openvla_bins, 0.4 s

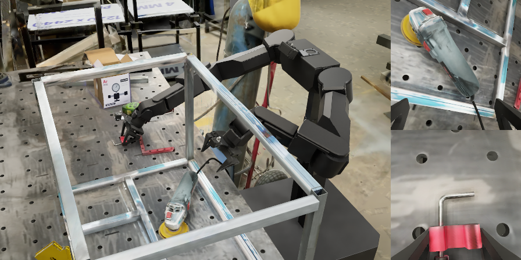R -309 42 1976, -59 75 29, -30 -55 78, 49. L 56 101 1550, -62 68 39, -56 -73 38, 89. Camera 1175, 0 -83 -56

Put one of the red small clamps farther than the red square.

128 128 128 128 128 128 15 128 128 128 128 128 128 229
